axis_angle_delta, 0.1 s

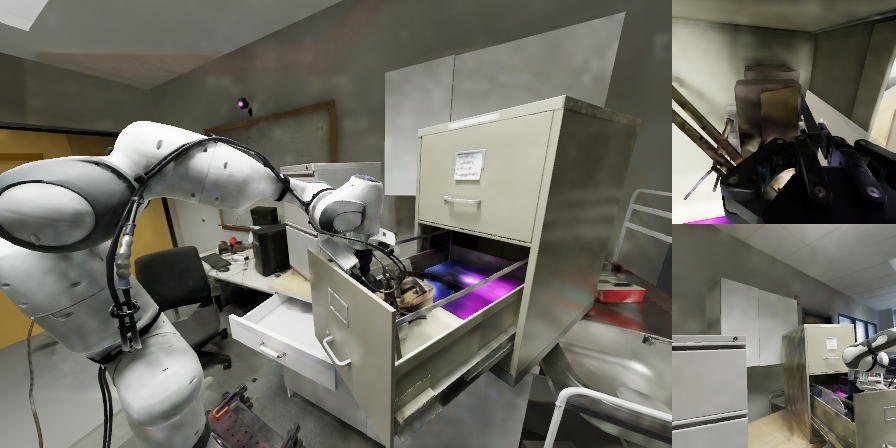R 437 -214 286, 14 18 -97, 42 88 22, 14. Camera -86 -495 639, 81 54 -24, 54 -84 -5

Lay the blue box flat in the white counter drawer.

position: 0.3 0.4 0.2; rotation: -0.51 0.81 0.29 1.7; gripper: 0.0
